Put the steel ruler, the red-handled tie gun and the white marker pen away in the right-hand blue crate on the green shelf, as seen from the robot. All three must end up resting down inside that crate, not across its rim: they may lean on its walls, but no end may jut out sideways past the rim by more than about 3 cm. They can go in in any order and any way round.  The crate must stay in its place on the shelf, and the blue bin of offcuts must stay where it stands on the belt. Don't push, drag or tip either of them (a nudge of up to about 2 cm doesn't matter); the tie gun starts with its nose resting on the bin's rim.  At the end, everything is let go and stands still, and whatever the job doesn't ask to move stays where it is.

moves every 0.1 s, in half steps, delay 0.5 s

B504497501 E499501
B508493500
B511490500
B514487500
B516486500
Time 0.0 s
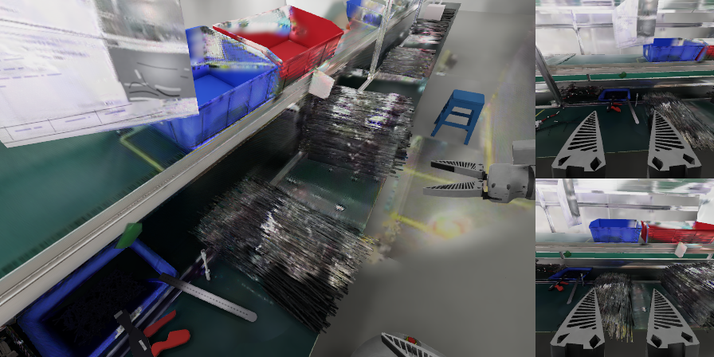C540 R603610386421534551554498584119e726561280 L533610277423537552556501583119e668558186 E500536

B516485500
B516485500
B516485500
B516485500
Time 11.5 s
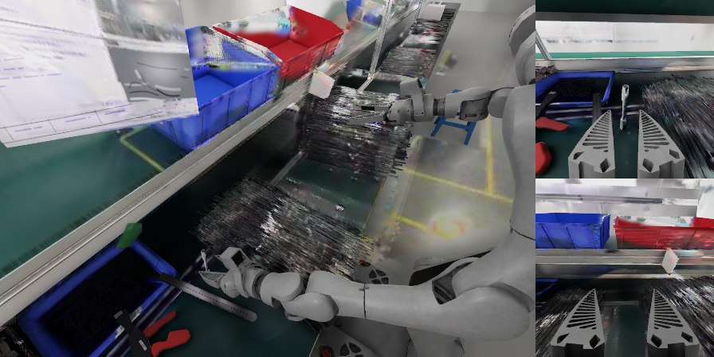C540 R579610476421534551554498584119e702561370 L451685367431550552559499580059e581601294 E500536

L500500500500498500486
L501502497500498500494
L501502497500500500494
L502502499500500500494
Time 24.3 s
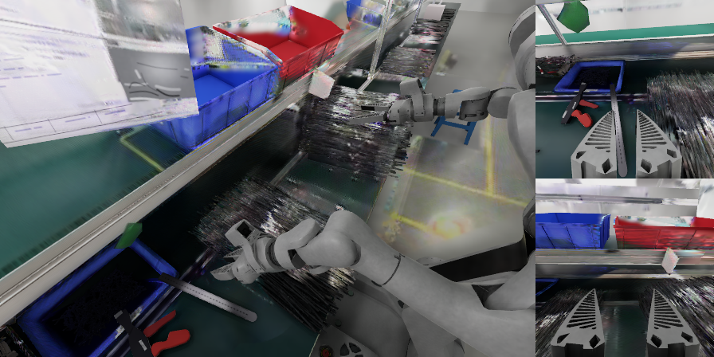C540 R579610476421534551554498584119e702561370 L464667352439574529548505588047e585595283 E500536

L497504502
Le494496494
Le496494491
hold
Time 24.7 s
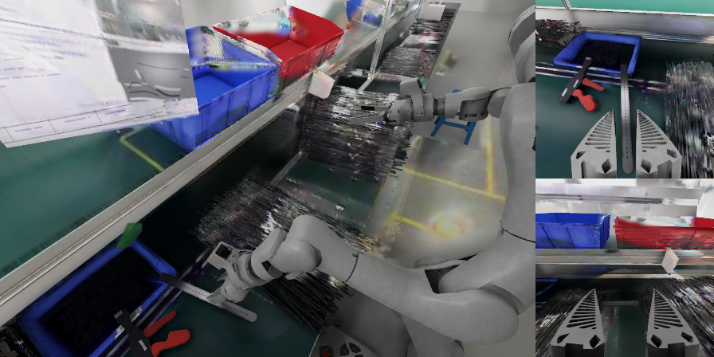C540 R579610476421534551554498584119e702561370 L460682345448583519536501593047e575599292 E500536

hold
hold
hold
L493514507
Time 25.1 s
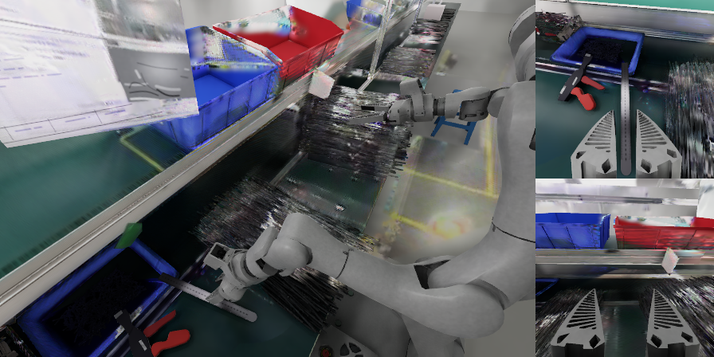C540 R579610476421534551554498584119e702561370 L459683345450585518534500594047e572599293 E500536

L485526510
L468546513
L457560514499498498500
L457556511
L459542510
L471526507
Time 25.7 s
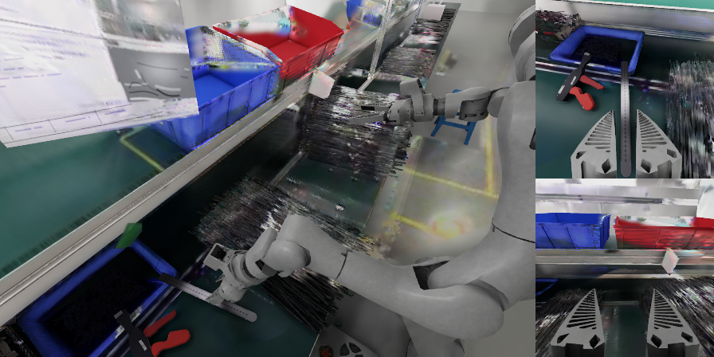C540 R579610476421534551554498584119e702561370 L458685346450585518534500594047e571599294 E500536

L481512503
L488504500501500502460
L493498497501500502460
L496498498498500501473
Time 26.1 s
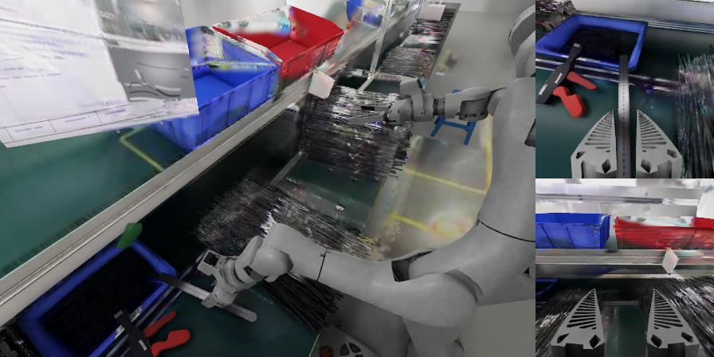C540 R579610476421534551554498584119e702561370 L452697349452586518534499594047e564599298 E500536

L498498497498500501474
L498496497500500500474
L501490497
L502482496
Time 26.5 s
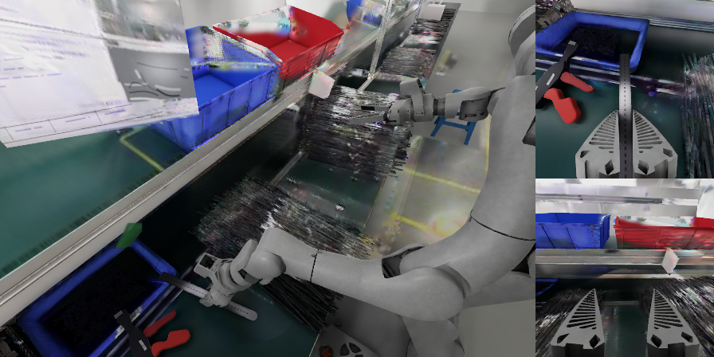C540 R579610476421534551554498584119e702561370 L449700350451585518534499594028e560598300 E500536

L509464496
L516448495
L520440494
L523440495
